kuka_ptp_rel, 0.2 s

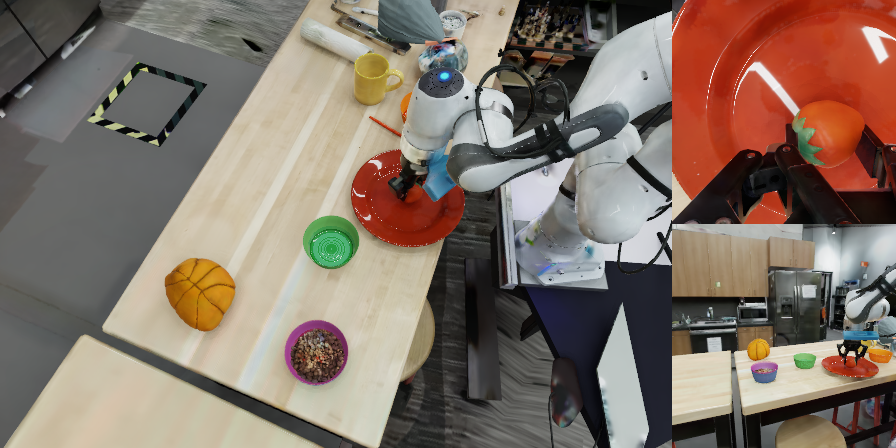R joints -12 -27 6 -160 3 134 37, 356 -45 34, 0 -1 -100, 72 69 -1, 47. Camera 481 494 904, 4 -45 -89, -100 -7 -1

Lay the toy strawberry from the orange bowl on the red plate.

PTP_REL {A1 0.03, A2 0.08, A3 -0.03, A4 -0.02, A5 -0.02, A6 0.09, A7 0.01}
GRIP(6.2)
